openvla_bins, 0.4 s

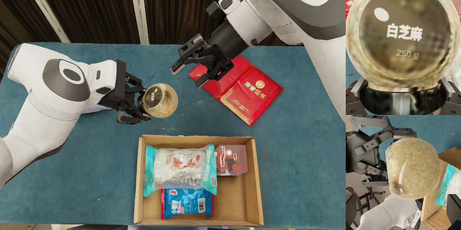R 34 -91 582, -69 55 47, 67 24 70, 85. L -71 -27 674, 70 24 67, 2 94 -35, 62. Camera 849, 0 -35 -94

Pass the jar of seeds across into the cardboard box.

128 128 128 128 128 128 255 128 128 128 128 128 128 113
